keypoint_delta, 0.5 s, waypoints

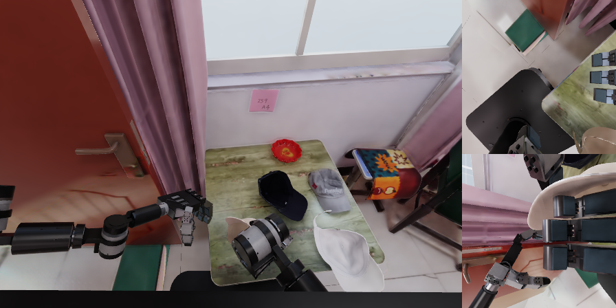R 57 751 323, -57 1 82, 51 -78 36, 0, tips -113 -76 121, -90 -85 107, -57 -91 105, -34 -107 98. L -156 823 324, -15 80 -58, -2 58 81, 114, tips -111 41 144, -161 173 124, -136 197 129, -110 216 121. Base. Camera 1077, 0 75 66, 100 0 0

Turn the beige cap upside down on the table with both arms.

R495470506502500500502500500t500500500i500500500m499498500r500500500 L499500500500501500502502500t499500500i500500499m501499500r501499500 B500500500
